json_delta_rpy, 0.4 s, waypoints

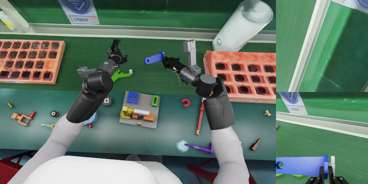R 554 -151 197, 72 56 -42, 48 -83 -27, 7. L 550 59 266, 86 -22 -45, 50 36 79, 70. Camera 142 -32 841, 33 1 -94, 4 -100 0

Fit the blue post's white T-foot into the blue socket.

{"right": {"position": {"x": -0.1, "y": -0.1, "z": 0.0}, "rotation": {"roll": 0.0, "pitch": 0.1, "yaw": 0.0}, "grip": 0.00}, "left": {"position": {"x": -57.4, "y": -111.7, "z": -12.6}, "rotation": {"roll": -10.3, "pitch": 16.7, "yaw": -15.8}}}
